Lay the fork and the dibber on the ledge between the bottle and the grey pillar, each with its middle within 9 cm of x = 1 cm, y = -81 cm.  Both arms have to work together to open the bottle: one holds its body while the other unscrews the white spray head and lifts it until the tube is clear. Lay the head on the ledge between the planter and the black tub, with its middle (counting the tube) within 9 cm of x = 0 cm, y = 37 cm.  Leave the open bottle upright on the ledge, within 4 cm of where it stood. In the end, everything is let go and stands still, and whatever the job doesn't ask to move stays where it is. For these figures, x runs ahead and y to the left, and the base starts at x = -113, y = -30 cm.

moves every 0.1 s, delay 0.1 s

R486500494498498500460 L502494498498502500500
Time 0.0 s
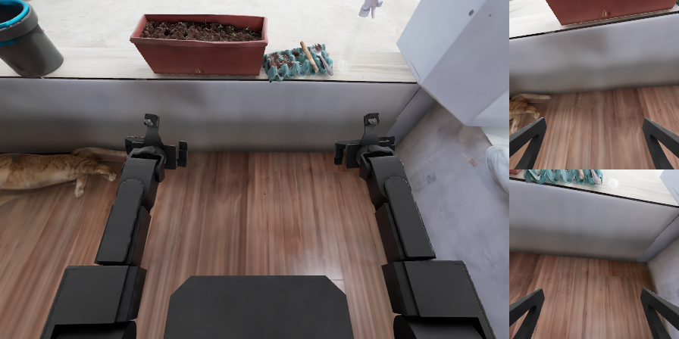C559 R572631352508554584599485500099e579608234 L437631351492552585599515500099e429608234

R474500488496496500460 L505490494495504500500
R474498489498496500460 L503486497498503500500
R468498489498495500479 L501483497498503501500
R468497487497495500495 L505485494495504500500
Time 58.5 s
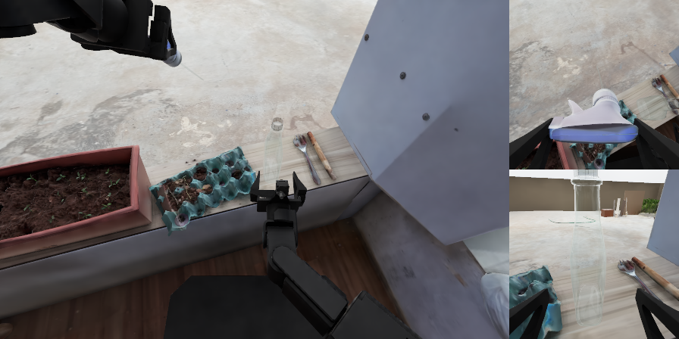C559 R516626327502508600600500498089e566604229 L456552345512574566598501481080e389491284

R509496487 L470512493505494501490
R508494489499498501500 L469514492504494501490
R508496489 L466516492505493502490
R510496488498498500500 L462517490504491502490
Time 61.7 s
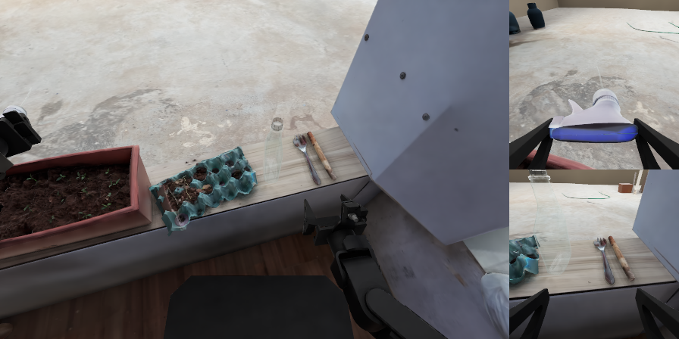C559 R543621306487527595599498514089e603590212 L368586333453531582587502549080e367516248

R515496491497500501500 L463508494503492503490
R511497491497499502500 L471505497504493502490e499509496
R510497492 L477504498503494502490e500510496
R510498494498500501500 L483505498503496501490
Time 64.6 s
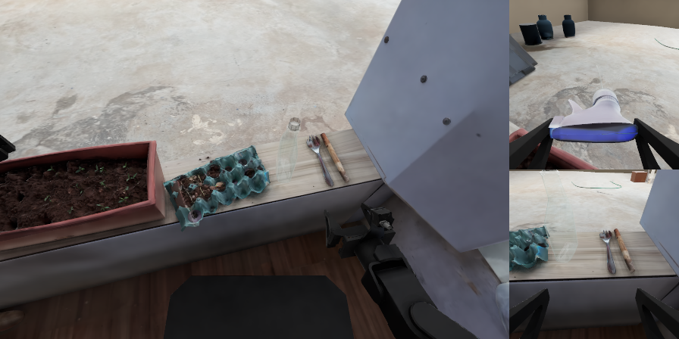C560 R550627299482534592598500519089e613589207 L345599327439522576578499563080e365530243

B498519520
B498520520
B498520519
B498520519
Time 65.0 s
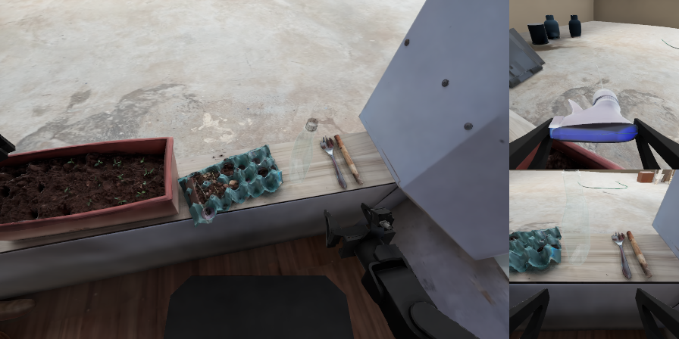C559 R552621302481534592598500520089e616582211 L346592327437522575577499564080e367523243

B498519519
B498519519
B498519520
B498519520
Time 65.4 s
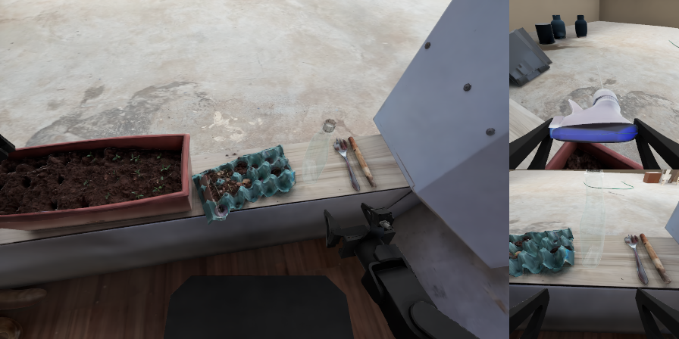C560 R547624298483534593598500518089e609585206 L342595328439522576578499563080e361526244

B498519520
B498519520
B498519519
B498519519
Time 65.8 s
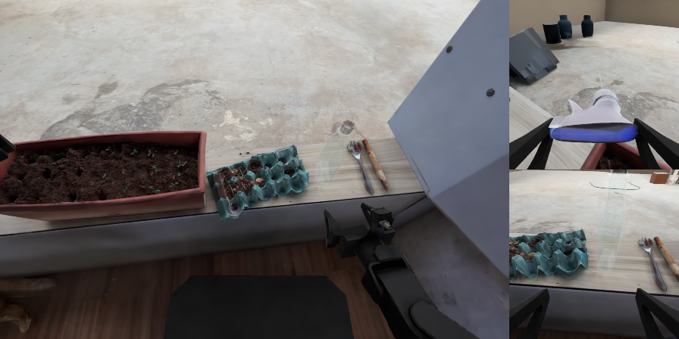C560 R553629302483534593598500518089e614590209 L348600332439522577578499562080e367531248

B498519519
B498520519
B498520520
B498520520
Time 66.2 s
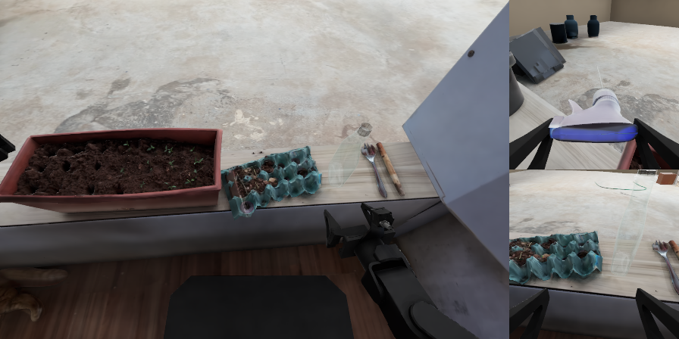C560 R555625295483534592598500518089e617586203 L350597324439522576578499563080e370527240

B497519520
B497519519
B497519519
B497519519
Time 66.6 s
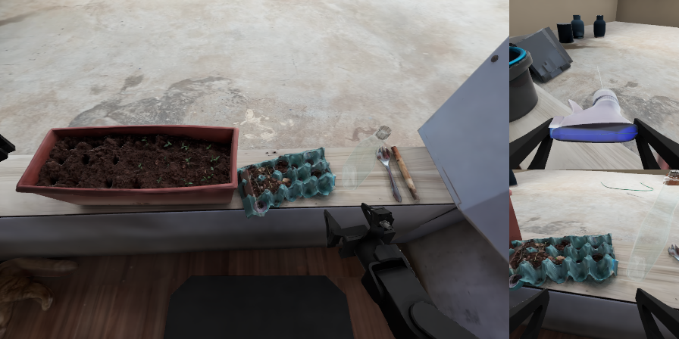C559 R552625300483534592598500518089e614587208 L347597329439522576578499563080e367527245

B497519520
B497519520
B497519520
B497519520
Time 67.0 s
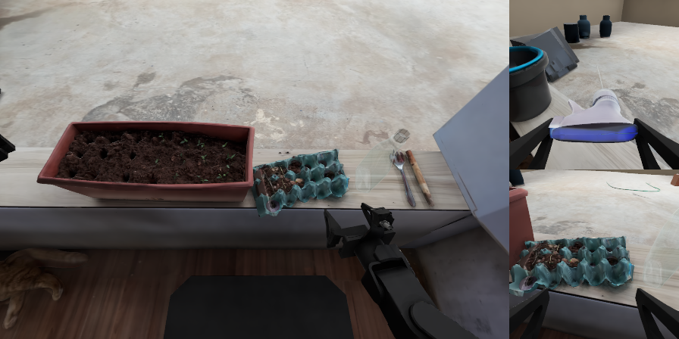C559 R551625299483534593598500518089e613587207 L347597329439522576578499562080e366528245

B497515514
B498510508
B499506504
hold
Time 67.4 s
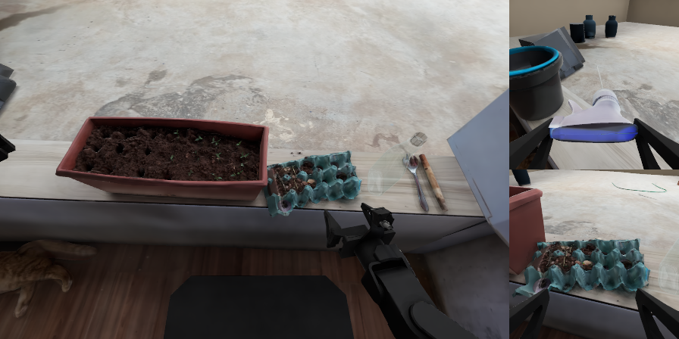C559 R551624294483534593598500518089e613586202 L346596324439522576578499562080e365526240

hold
hold
hold
L500516501499499500490
L499531502498498499490
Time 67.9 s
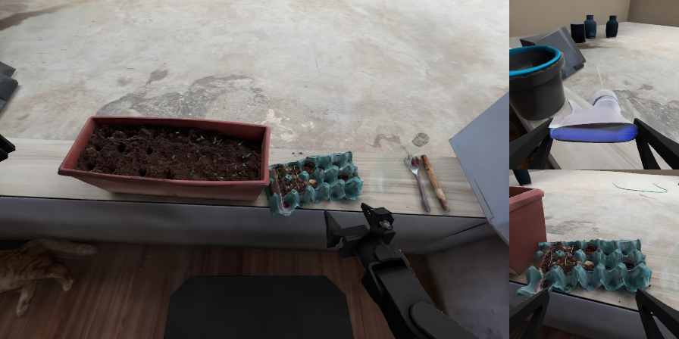C559 R551624294483534593598500518089e613586202 L346596324439522576578499563080e365527241

L501531501497498498490
L504533501497498498490
L500535500498498498490
L500545499496497498490e509534507
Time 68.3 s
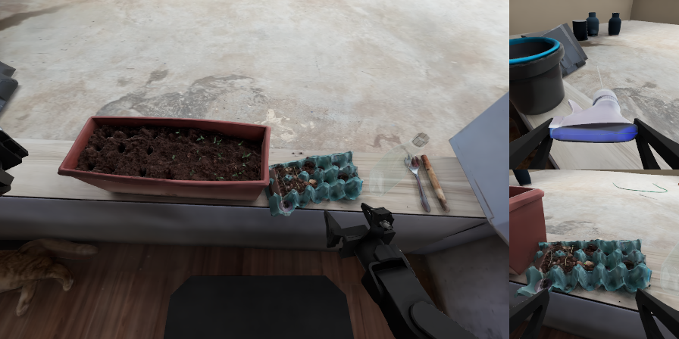C559 R551624294483534593598500518089e613586202 L345605326438523575577499564080e367533244

L505547500495498497490e511537507
L505544502497498496490
L502538504498498497490
L501538503497498499490
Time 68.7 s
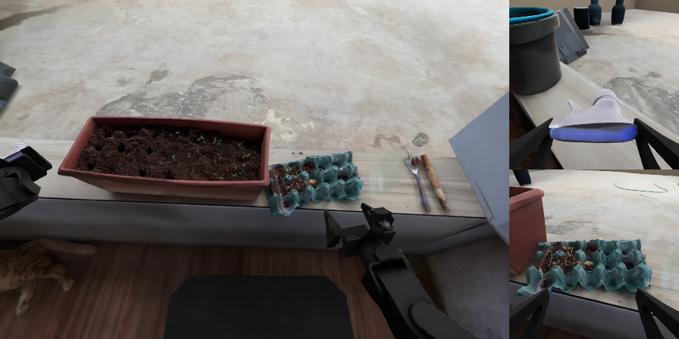C559 R551624294483534593598500518089e613586202 L347622326438529572576499566080e371545248

L503541502496498498490
L505539501497499498490e516530507
L504535500496499498490e514527505
L500533496495498496490
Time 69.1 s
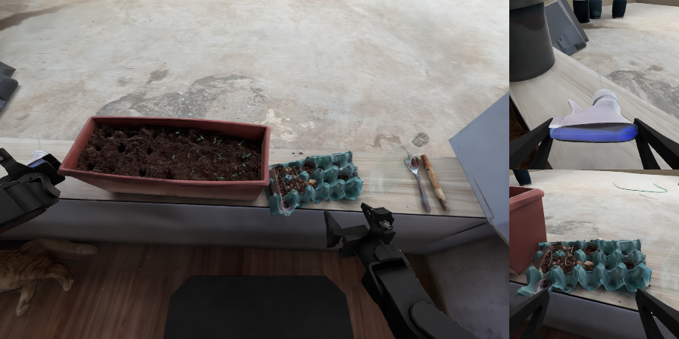C559 R551624294483534593598500518089e613586202 L349635329438533571575499566080e377555252

L500527499496499497490
L499517497497499499490
L502516498497499499490
L503517499497500498490
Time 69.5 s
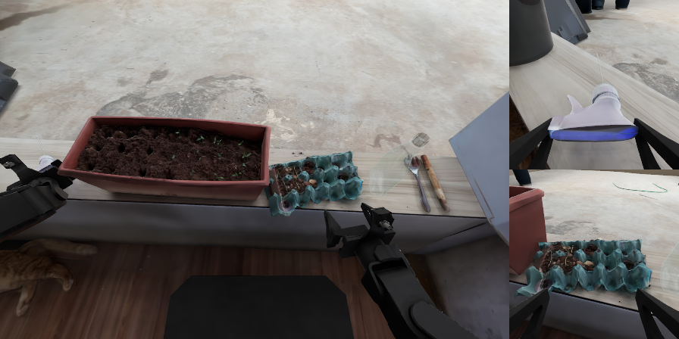C559 R551624294483534593598500518089e613586202 L348642329438537569574499567080e380560254

L505518500497500498490
L505516499497500498490
L505514500497501498490
L505513500
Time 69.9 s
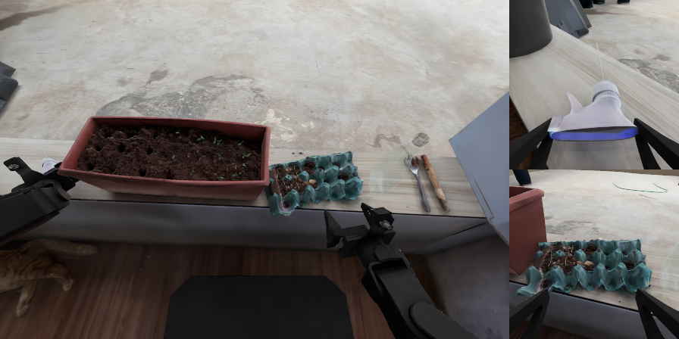C559 R551624294483534593598500518089e613586202 L348646329438540568574499568080e382562255

L506513500
L507514501498501499490
L506511500
L506507501
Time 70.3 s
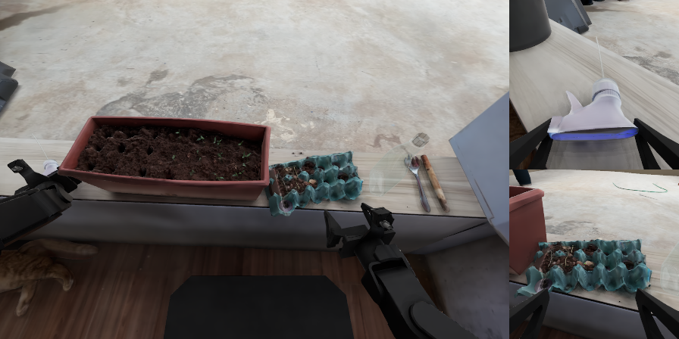C559 R551624294483534593598500518089e613586202 L347649329439541567574499568080e384564256

L506506501
L506505501
L506505501
L506505501
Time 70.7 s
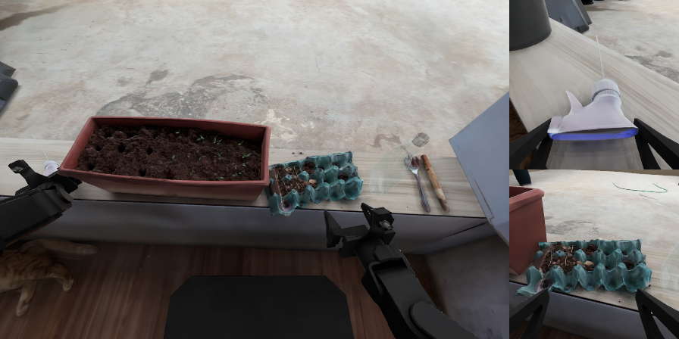C559 R551624294483534593598500518089e613586202 L347650328439541567574499568080e384564256

L506505501
L505503502
L504502502
L504501502
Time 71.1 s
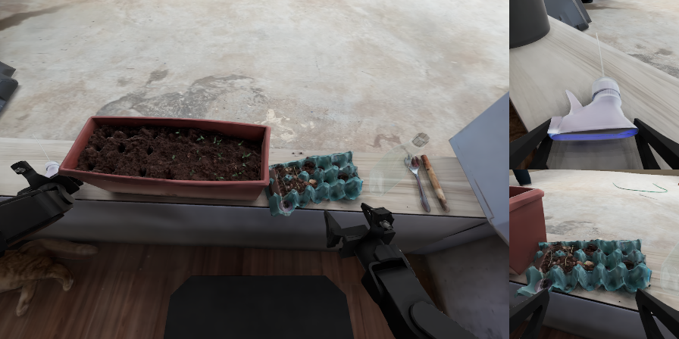C559 R551624294483534593598500518089e613586202 L348651328439542567574500567080e384564256

L503501502
L503501502
L503501502
L503501502500500499519
L503501501500500499519
L503500501500500500517
L496496500
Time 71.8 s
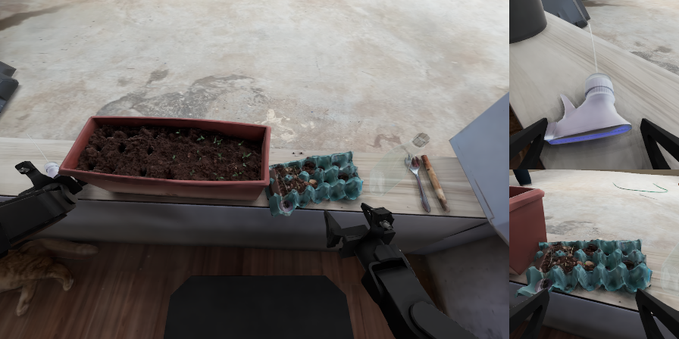C559 R551624294483534593598500518089e613586202 L350652328440544567574500567096e385565257

L494495500
L494495500
L495496500
L491480496
L488466492
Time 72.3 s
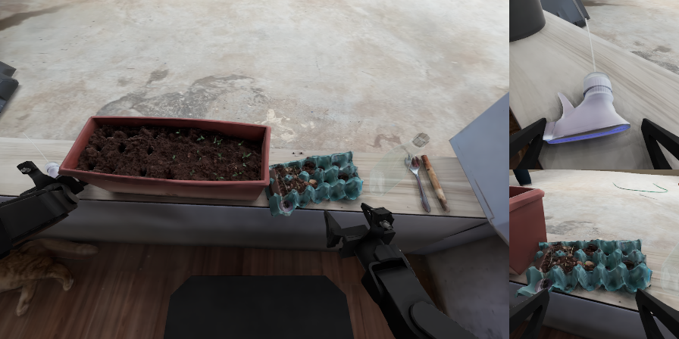C559 R551624294483534593598500518089e613586202 L350652328440544567574500567097e384564256

L481457484
L480460477
L484466473
L484473467
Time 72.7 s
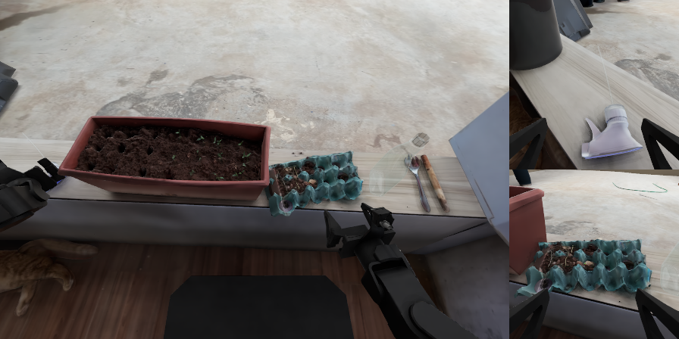C559 R551624294483534593598500518089e613586202 L343635323439542567574500567097e374552249

L491487477e488484477
L497496490e495497487
L505506497
L507508497
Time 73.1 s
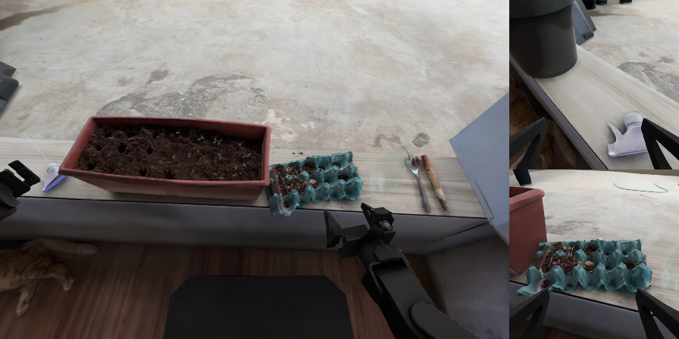C559 R551624294483534593598500518089e613586202 L338628317439541567574501567097e369544242

L506508496
L506508496
L505507498
L503504500
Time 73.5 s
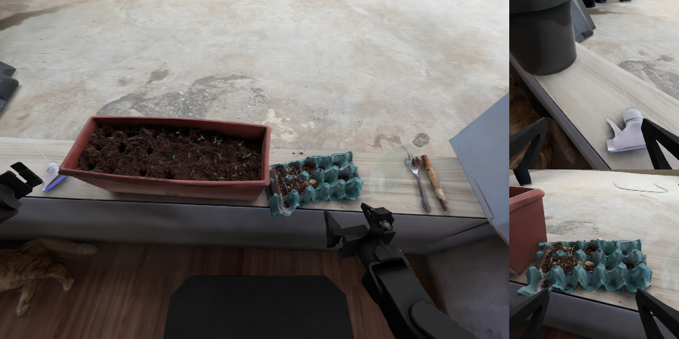C559 R551624294483534593598500518089e613586202 L339629316439542567574500567097e369545241

L501502500
hold
hold
hold
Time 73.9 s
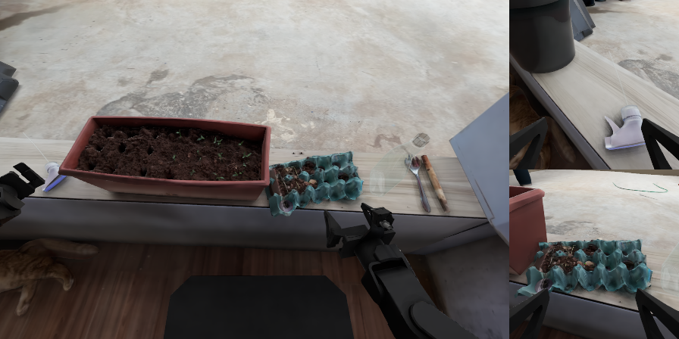C559 R551624294483534593598500518089e613586202 L340630316439543567574500567097e369545241

hold
hold
hold
hold
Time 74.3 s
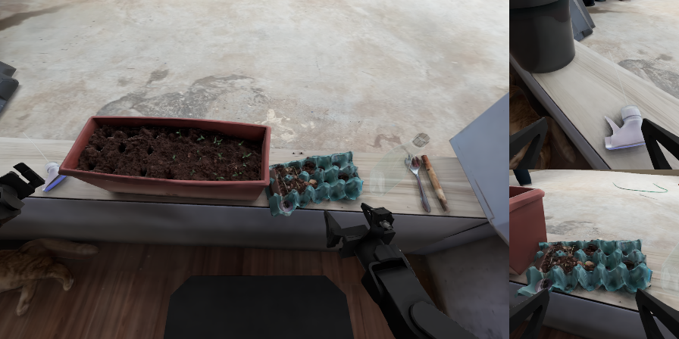C559 R551624294483534593598500518089e613586202 L340630316439543567574500567097e369545241

hold
hold
hold
hold
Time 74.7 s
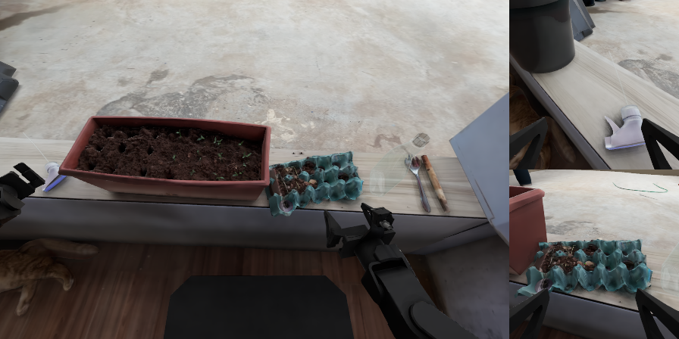C559 R551624294483534593598500518089e613586202 L340630316440543567574500567097e369545241

hold
hold
hold
hold
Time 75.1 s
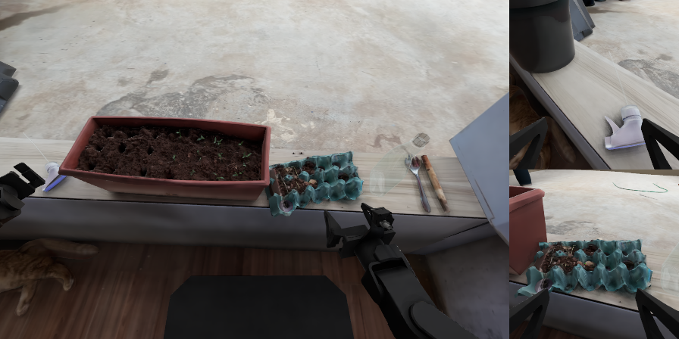C559 R551624294483534593598500518089e613586202 L340630316440543567574500567097e369545241

done
